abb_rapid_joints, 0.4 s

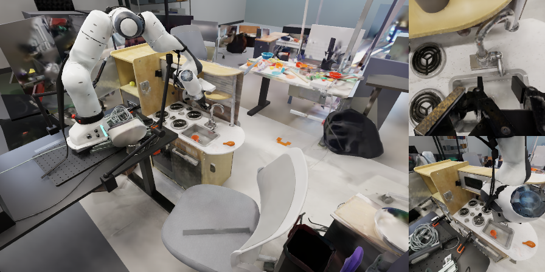R joints -23 37 1 -113 85 164 81, 612 -252 205, 55 9 -83, -3 -99 -13, 46. Camera -317 -1081 903, 60 54 -60, 67 -74 1
MoveAbsJ [-23.1,36.9,1.3,-113.3,85.4,163.8,81.0], vmax, fine, tool0;
g_MoveTo 45.9;

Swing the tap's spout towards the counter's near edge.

MoveAbsJ [-25.8,48.0,3.4,-98.2,108.5,163.2,51.9], vmax, fine, tool0;
g_MoveTo 45.8;
